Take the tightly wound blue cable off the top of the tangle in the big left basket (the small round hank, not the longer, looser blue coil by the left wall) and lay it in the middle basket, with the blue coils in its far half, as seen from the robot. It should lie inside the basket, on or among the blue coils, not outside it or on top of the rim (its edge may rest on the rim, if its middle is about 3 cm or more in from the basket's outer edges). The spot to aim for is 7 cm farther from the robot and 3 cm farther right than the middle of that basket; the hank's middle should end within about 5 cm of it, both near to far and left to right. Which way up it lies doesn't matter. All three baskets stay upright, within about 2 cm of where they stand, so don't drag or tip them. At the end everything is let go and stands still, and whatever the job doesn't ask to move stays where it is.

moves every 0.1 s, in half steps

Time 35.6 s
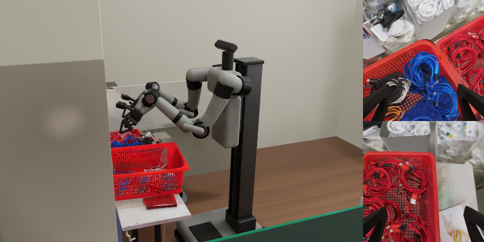C520 R418684758434570473462499592089e512682798 L424678704436576511517499599080e523669687

hold
hold
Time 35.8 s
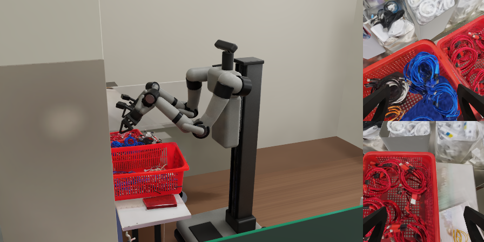C520 R418684758434570473462499592089e512682798 L424678704436576511517500599080e523669687

hold
hold
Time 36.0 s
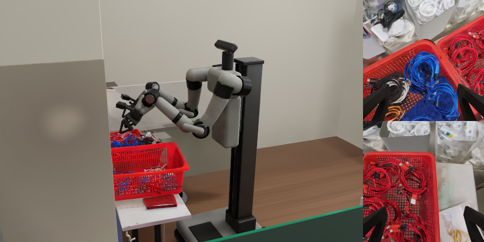C520 R418684758434570473462499592089e512682798 L424679704436576511517500599080e523669687

hold
hold
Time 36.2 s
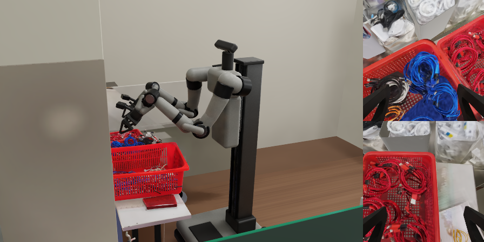C520 R418684758434570473462499592089e512682798 L424679704436576511517500599080e523669687

hold
hold
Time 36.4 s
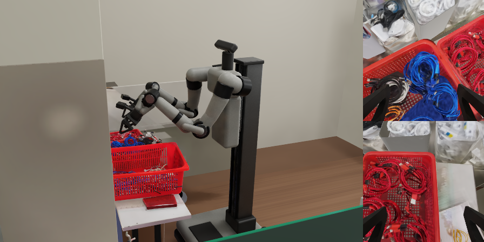C520 R418684758434570473462499592089e512682798 L424679704436576511517500599080e523669687

hold
hold
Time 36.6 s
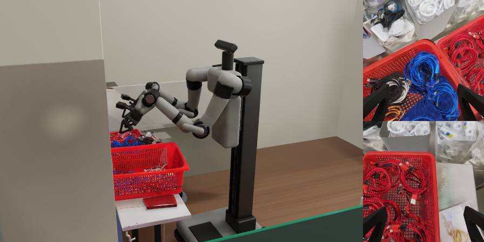C520 R418684758434570473462499592089e512682798 L424679704436576511517500599080e523669687

done
